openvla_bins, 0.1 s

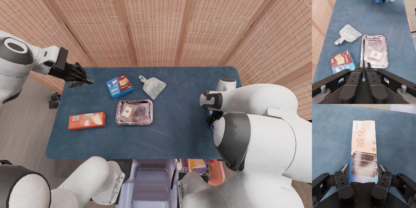R 398 135 840, 9 79 61, -99 16 -5, 61. L -325 -112 613, 57 26 78, 5 94 -35, 1. Camera 861, 0 -34 -94

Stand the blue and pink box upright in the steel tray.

128 128 127 129 128 128 144 128 128 128 128 128 128 1
